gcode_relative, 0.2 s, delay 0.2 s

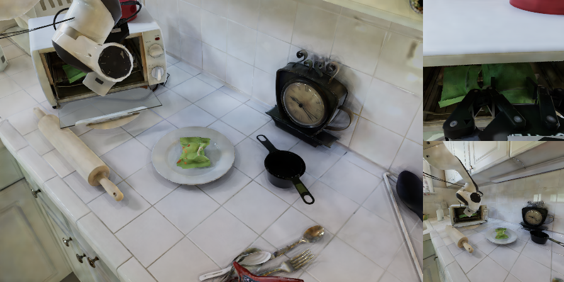R 711 271 109, 48 74 -47, 84 -55 -1, 56. Camera 124 -555 659, 59 45 -67, 60 -80 0

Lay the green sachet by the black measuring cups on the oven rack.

G91 G1 X3.0 Y3.9 Z-3.1 A0.0 B0.2 C0.1 S17.0
